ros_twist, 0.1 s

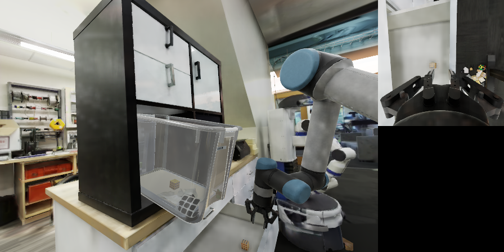R 554 -230 -148, 20 -18 -96, -98 5 -21, 40. Camera 398 527 281, 55 -83 4, -83 -55 -6

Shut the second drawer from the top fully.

twist: {linear: {x: -0.063, y: 0.003, z: -0.002}, angular: {x: -0.02, y: -0.05, z: 0.00}}
gripper: {position: 0.040}
